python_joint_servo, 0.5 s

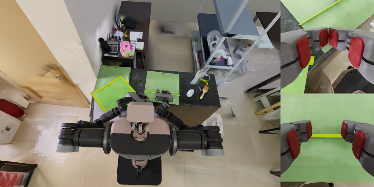R joints -83 110 -155 97 -44 -98 -122, 544 -206 24, 69 -8 -72, -13 -99 -2, 74. L joints -102 -112 157 -93 13 78 -22, 475 -56 16, 48 -49 -73, -73 -68 -2, 11. Camera -191 1 1250, 50 1 -87, 2 -100 1
right.servo_j([-1.450, 1.914, -2.703, 1.699, -0.769, -1.717, -2.125])
right.gripper.move(0.074)
left.servo_j([-1.781, -1.959, 2.738, -1.624, 0.236, 1.369, -0.381])
left.gripper.move(0.011)

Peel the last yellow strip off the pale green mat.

right.servo_j([-1.473, 1.929, -2.715, 1.716, -0.791, -1.741, -2.137])
left.servo_j([-1.788, -1.972, 2.738, -1.610, 0.233, 1.385, -0.388])
left.gripper.move(0.010)
